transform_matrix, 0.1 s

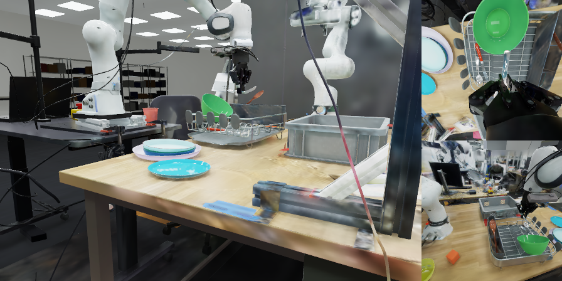R 533 257 223, 0 3 -100, 16 99 3, 16. Camera 1098 -900 237, -52 84 -18, 85 53 0
matrix: -0.987 0.159 0.001 0.533 0.158 0.987 0.029 0.257 0.003 0.029 -1.000 0.223; gripper: 0.016

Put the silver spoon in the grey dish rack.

matrix: -0.989 0.149 0.004 0.551 0.149 0.989 0.004 0.324 -0.004 0.004 -1.000 0.203; gripper: 0.000
